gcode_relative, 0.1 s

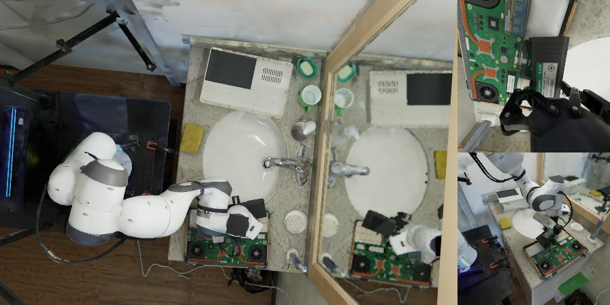R 526 -133 45, 3 0 -100, -25 97 -1, 74. Camera 475 24 1512, 0 5 -100, 100 8 0

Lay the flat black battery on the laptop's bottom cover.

G91 G1 X-8.7 Y9.1 Z5.8 A-0.4 B-0.1 C-0.7 S33.1
